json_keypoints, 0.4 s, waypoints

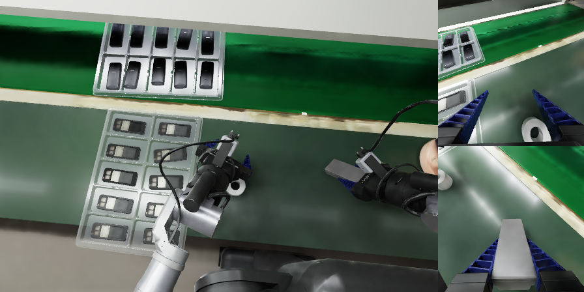R 296 -120 74, 36 43 -83, 76 -65 0, 51. L 335 230 96, 73 -30 -61, -39 -92 -1, 99. Camera 126 251 876, 26 2 -96, 9 -100 0
{"right": {"points": [252.1, -172.2, 173.2, 268.6, -97.5, 74.2, 322.8, -143.4, 74.0]}, "left": {"points": [246.9, 265.7, 168.7, 311.9, 174.9, 94.7, 358.0, 284.7, 96.5]}}

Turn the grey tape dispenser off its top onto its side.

{"right": {"points": [282.0, -142.8, 194.6, 290.9, -104.8, 80.1, 315.4, -122.6, 80.1]}, "left": {"points": [194.7, 279.9, 152.9, 244.5, 183.1, 75.1, 304.2, 285.4, 76.1]}}
